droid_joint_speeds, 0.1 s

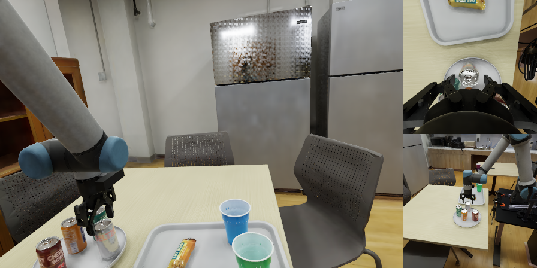R joints -177 -67 125 -148 -90 91, 463 159 115, 0 -1 -100, -100 -5 0, 76. Camera -19 -339 503, 92 31 -24, 29 -95 -10

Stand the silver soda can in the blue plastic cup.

[0.00, 0.00, -0.01, 0.01, 0.00, 0.00, 0.16]
